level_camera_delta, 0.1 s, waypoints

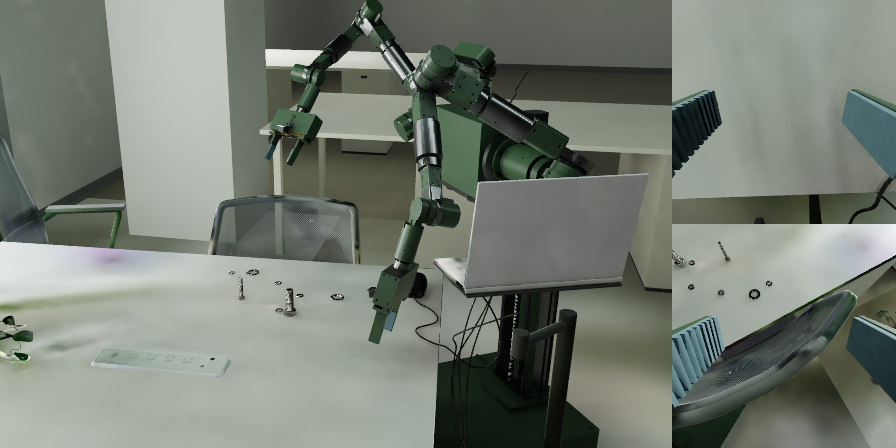R -170 549 2087, -41 77 -49, -77 0 64, 86. L 100 757 1392, -26 96 -8, 36 18 92, 86. Camera 827, 0 34 94, 100 0 0

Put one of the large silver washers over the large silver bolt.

R499494491500500501499 L500500500500500500500
